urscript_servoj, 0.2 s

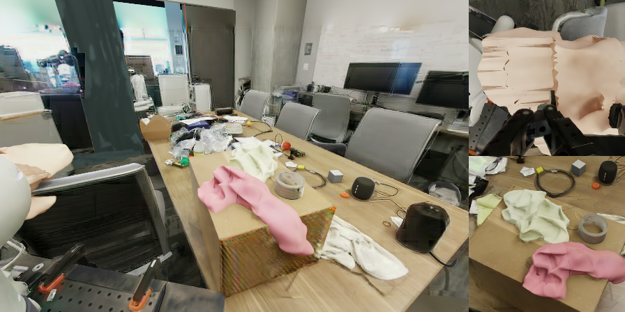R joints 30 -24 25 -147 10 125 107, 232 331 420, 1 -1 -100, 86 52 1, 48. Camera -33 -338 643, 87 19 -45, 21 -98 1
servoj([0.5308, -0.4189, 0.4352, -2.5730, 0.1733, 2.1736, 1.8662])
rq_move(117)

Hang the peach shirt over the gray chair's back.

servoj([0.5197, -0.3653, 0.4402, -2.5776, 0.1763, 2.2186, 1.8644])
rq_move(228)
